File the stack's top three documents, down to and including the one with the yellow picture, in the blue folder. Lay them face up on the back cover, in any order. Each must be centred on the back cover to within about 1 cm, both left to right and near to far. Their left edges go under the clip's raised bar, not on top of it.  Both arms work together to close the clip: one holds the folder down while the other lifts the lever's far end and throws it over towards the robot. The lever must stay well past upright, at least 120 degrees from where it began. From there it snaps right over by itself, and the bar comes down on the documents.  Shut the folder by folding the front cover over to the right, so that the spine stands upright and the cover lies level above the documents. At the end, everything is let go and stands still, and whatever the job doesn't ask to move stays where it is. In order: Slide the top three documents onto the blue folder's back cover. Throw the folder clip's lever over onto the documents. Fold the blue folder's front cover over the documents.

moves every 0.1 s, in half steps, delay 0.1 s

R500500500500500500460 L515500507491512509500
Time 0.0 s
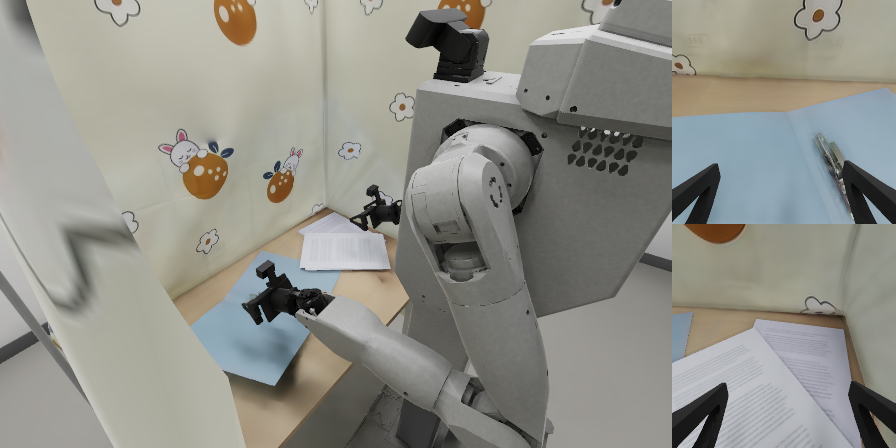C533 R523663520425537555559499581089e648650421 L448664419425539553558501581089e579651329

R501496504501502502460 L529496516486522518500
R501496504501502502460 L537498517480528524500
R500498503500500500460 L535500514480528524500
R500498503500500500461e508500514 L535498517480528524500
R500498503500500500477e509500513 L536498519482528523500
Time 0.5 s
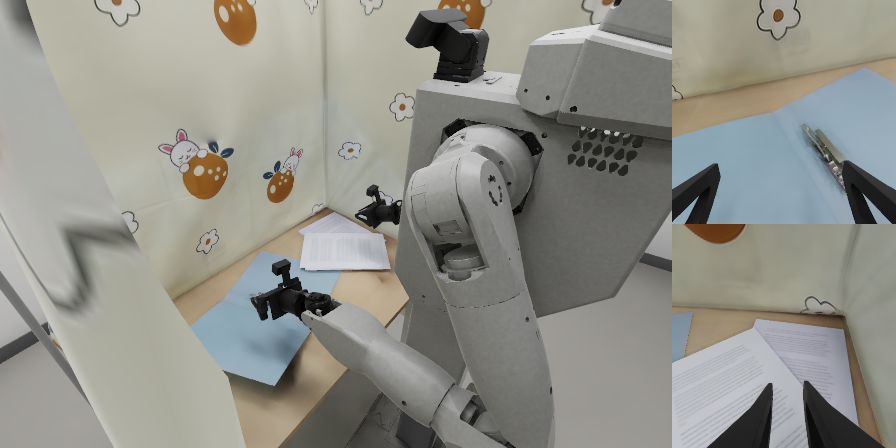C533 R523663520425537555559499581012e648650421 L455665423430536562570521568089e575648317

L536498519482530523500
L535496517482530523500
L535496517480528524500
L536494519480528524500
L540496521482530523500
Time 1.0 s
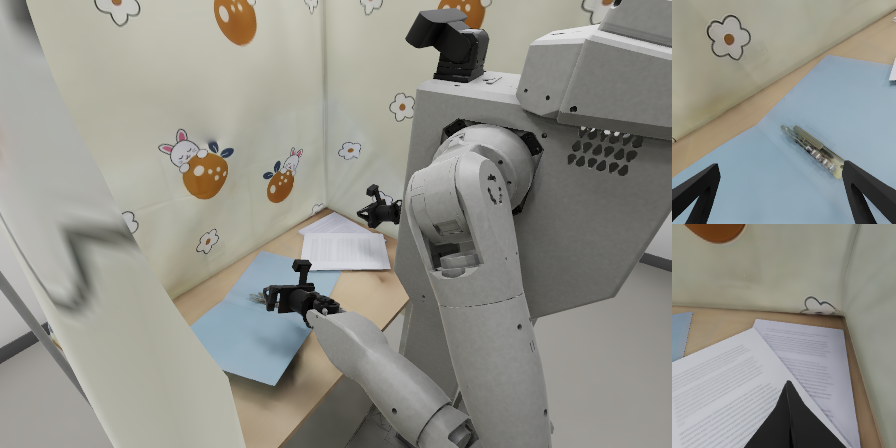C533 R523663520425537555559499581000e649650422 L464666427439534572578544544089e565643303

L536496519482530523500
L520496510489518515500
L518494511491516514500
L521492515491516514500
L522490516491518514500
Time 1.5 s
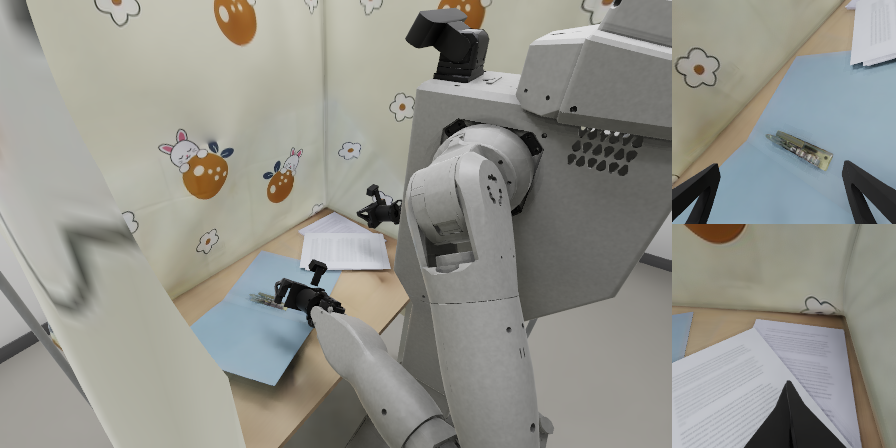C533 R523663520425537555559499581000e649650423 L471667430448536578577560523089e556638295

L511490512495512511500
Re508500507 L506490508495510511500
Re509498509 L510492510494510509500
L513492511494512509500
L514492512494512509500
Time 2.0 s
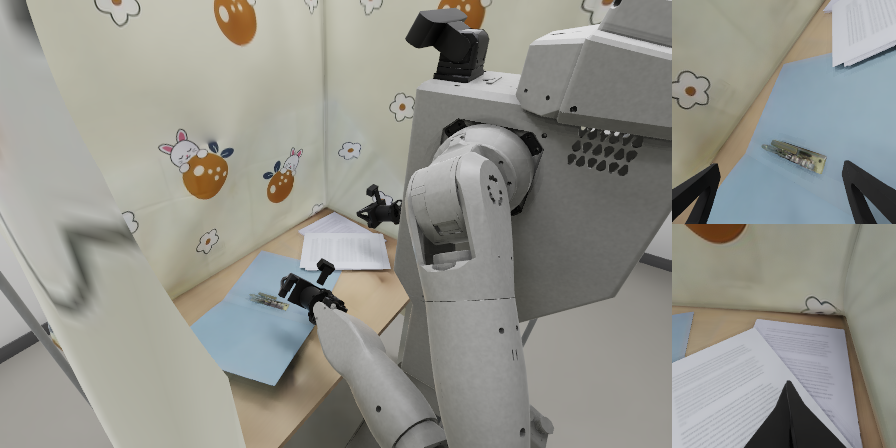C533 R523663520425537555559499581000e650650424 L475667432453537580574566512089e551637292

L513492511494512512500
L509492509496508508500
L505492506501504504500
L502492506
L501492504
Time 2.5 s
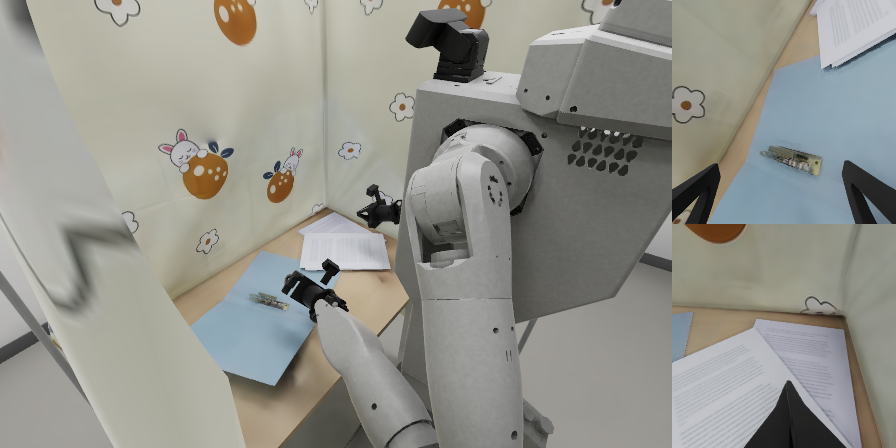C533 R523663520425537555559499581000e650650424 L477667433457538582571570505089e547635291

L501492504
L501492504
L500494503
L500496503
hold
R503502498e501498494
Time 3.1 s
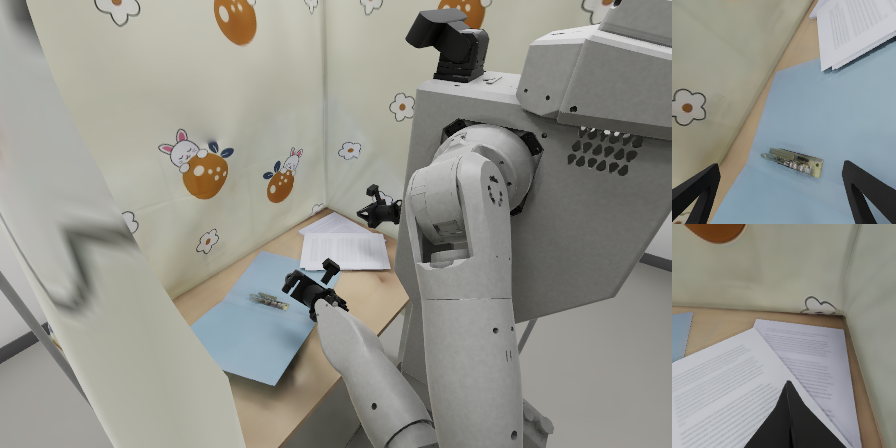C533 R523663520425537555559499581000e650650423 L477666433457538582571571505089e547636291

R510510493500498500500e507494485
R520522483499494498500e512488472
R533534474498490497500e518480457
R546546464498488494500e520474443
R554552456497484492500e523468436
R561560448494484492500e524462431
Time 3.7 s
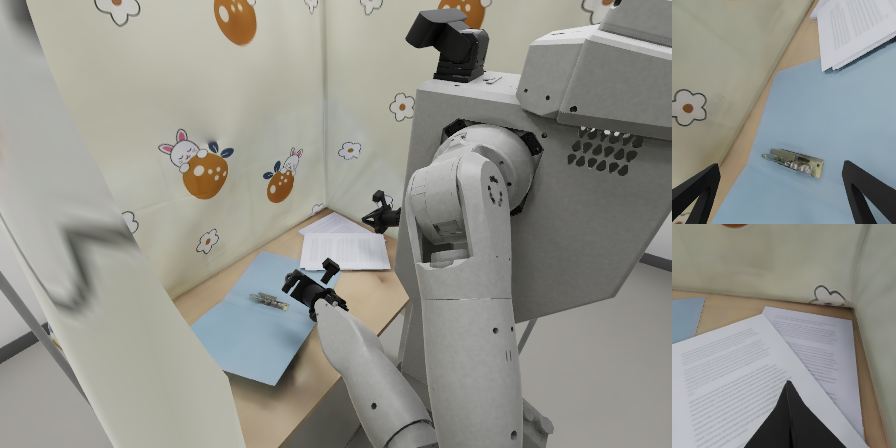C533 R529668514421538548551499586000e653646416 L477666433457538582571571505089e547636291

R570564444495484489500e524458428
R575564436495482489500e523454429
R578562433493480488500e522452432
R578558433492482486500e518454437
R571550438492484486500e514458445
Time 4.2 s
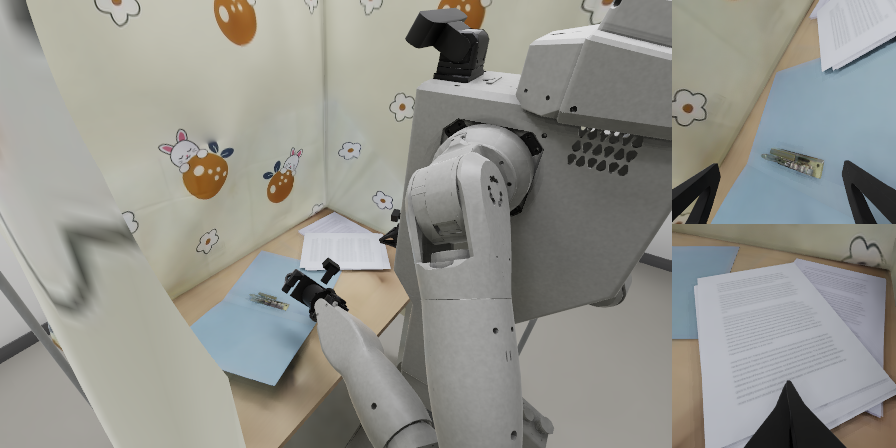C533 R545681500418547532535499594000e659637401 L477666433457538582571571505089e547636291

R563542444492486489500e510464453
R551532458494490492500e507472465
R533520474496494495500e504482478
R513510488e502492489
R505504496
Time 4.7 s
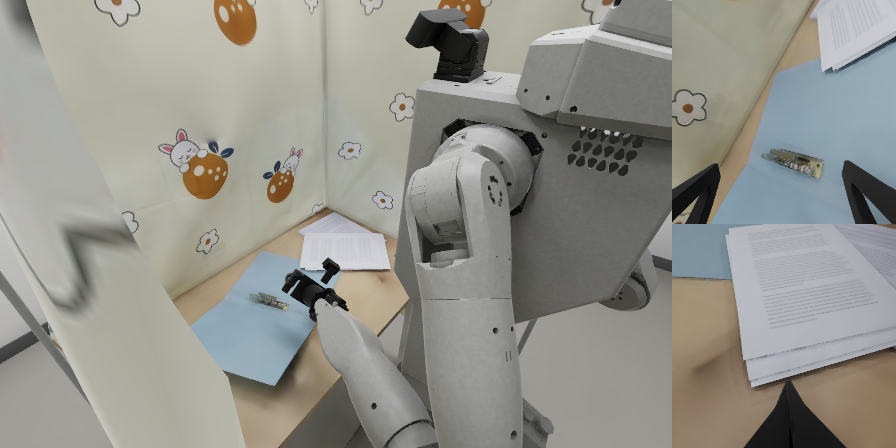C533 R557689490419554521526501597000e661630393 L477666433457538582571571505089e547636291

hold
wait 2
R501508502
R501512502
R502514499e533498528
R500514500e541496537
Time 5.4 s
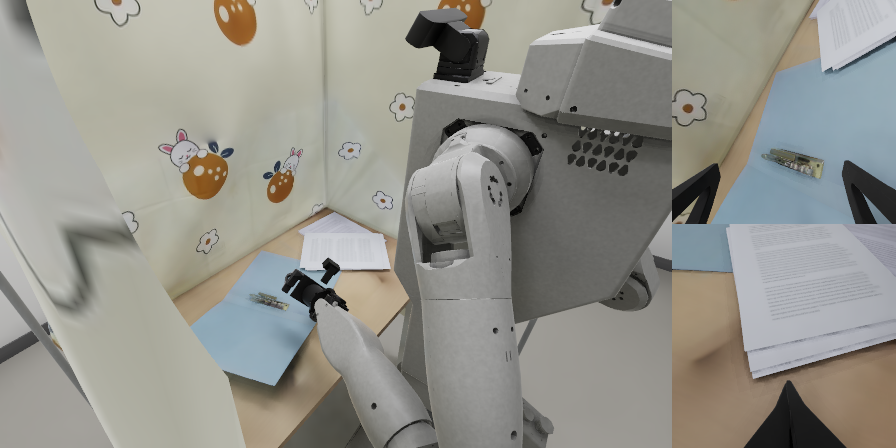C533 R557691489419554522527501596000e662630393 L477666433457538582571571505089e547636291

R502516499
R507516502
R503516498
R498514497e521498522
R499514498e524498527
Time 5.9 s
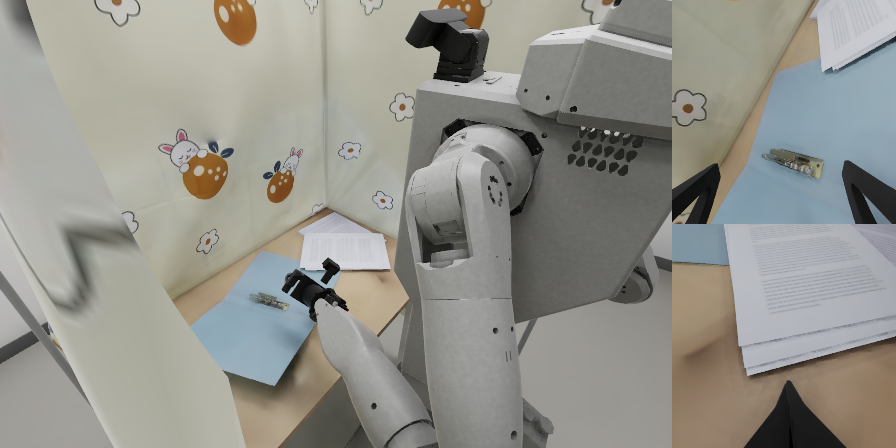C533 R557694490419554522526501597000e666630398 L477666433457538582571571505089e547636291

R500514497
R505514504
R502514499
R500514500
R500514500e512502516
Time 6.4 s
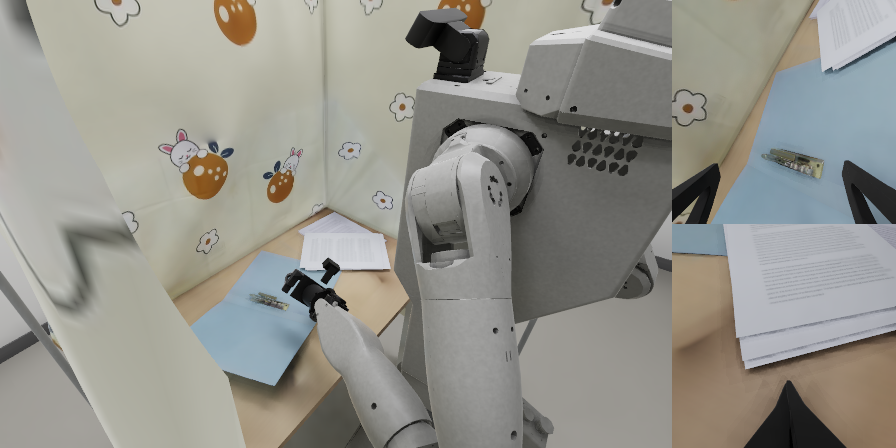C533 R557697490419554521525501597000e669630401 L477666433457538582571571505089e547636291

R500500500
R500500500500500500500
hold
hold
R479500498500498500500
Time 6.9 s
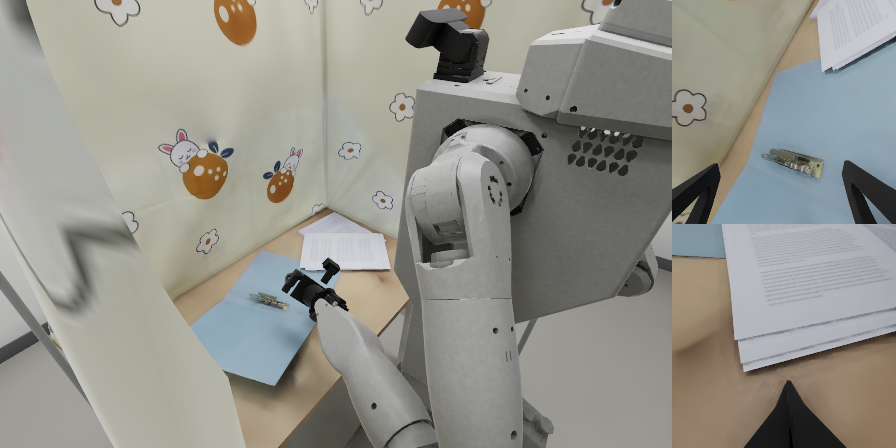C533 R557697490418553521526501597000e670630403 L477666433457538582571571505089e547636291

R458498496502494499500e483522515
R445498483500486500500
R444498471500480500500
R500500500500500500500
R500500500500500500500
R513508501
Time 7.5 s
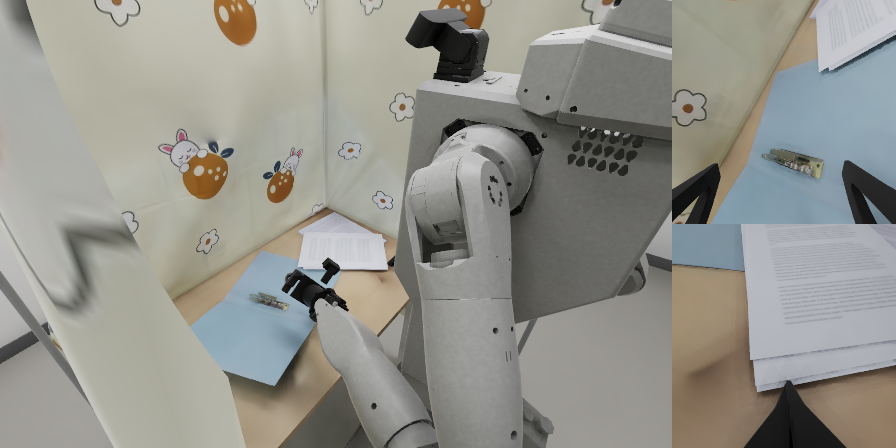C533 R551695489417552519522499598000e669632406 L477666433457538582571571505089e547636291

R503512483
R499502496
hold
hold
hold
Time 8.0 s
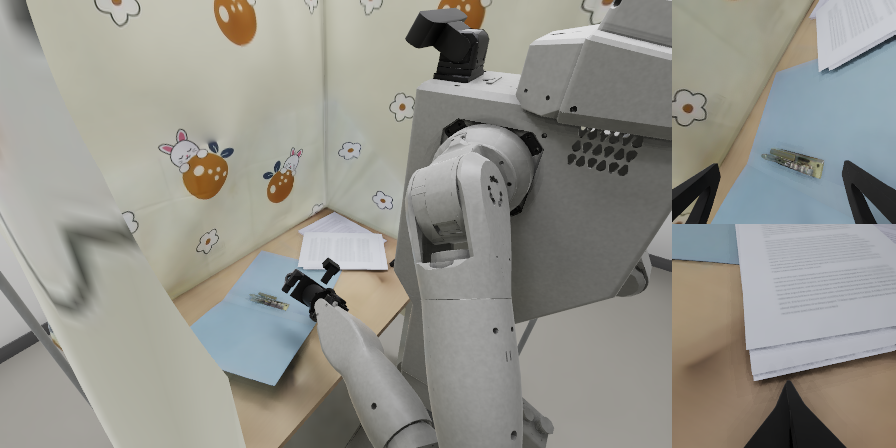C533 R552697488418554519522500597000e669632404 L477666433457538582571571505089e547636291

hold
hold
hold
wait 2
R497496500
R494494499
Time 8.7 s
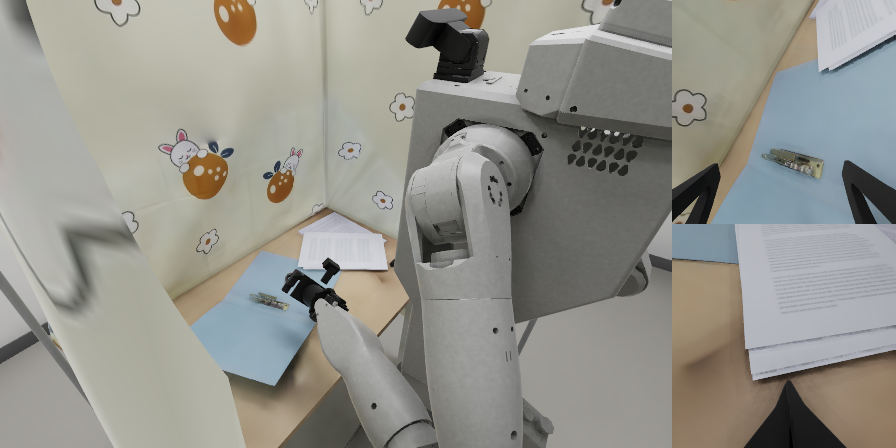C533 R552697488418554519522500597000e669632404 L477666433457538582571571505089e547636291

R490494497
R488498497499502498500
R485498496
R484500492
R481498491e503504510
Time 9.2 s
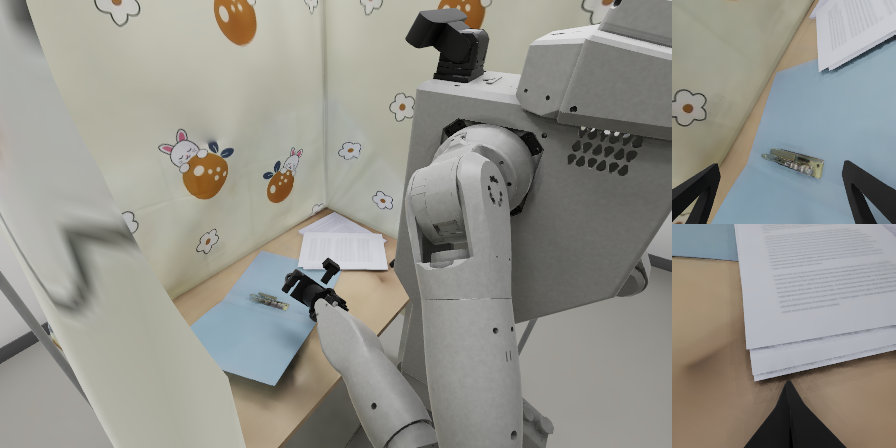C533 R552697487419556518523501597000e669632404 L477666433457538582571571505089e547636291

R484500492e505504514
R486500491498498501500
R485498493
R485498493498498501500
R483498490500496503500
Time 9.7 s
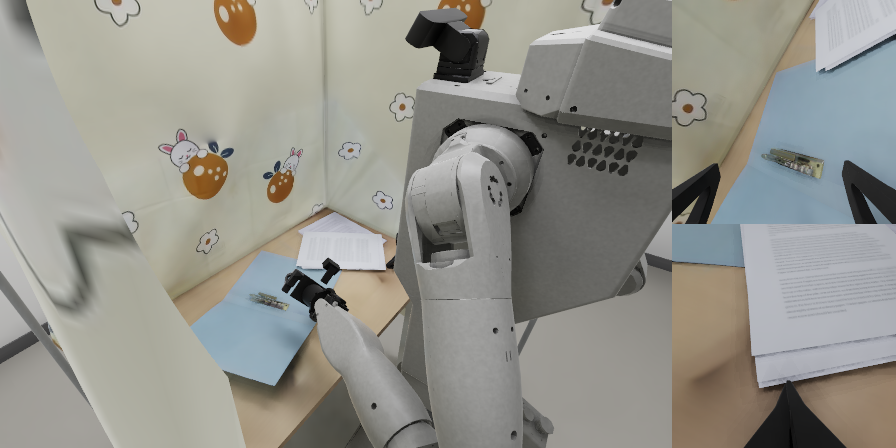C533 R549697486419556518523501597000e669633406 L477666433457538582571571505089e547636291

R484498492
R486498491
R485498489500496500500
R483498490e503506515
R485500493
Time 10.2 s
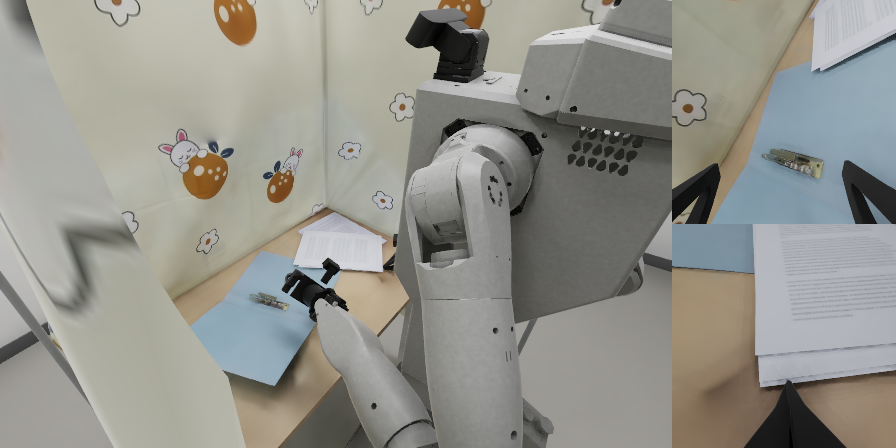C533 R546697484418555516520501598000e668634406 L477666433457538582571571505089e547636291

R486500495500496500500
R487500492
R486500491
R490498493
R495500496
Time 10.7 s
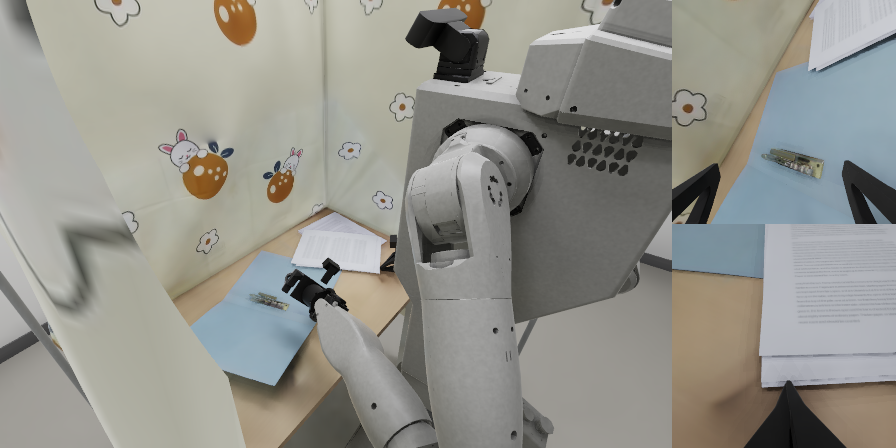C533 R543696482418555514518501598000e668634409 L477666433457538582571571505089e547636291

hold
hold
R492500496501498502500
R487500492501496502500
R487500492
R485498493500494500500
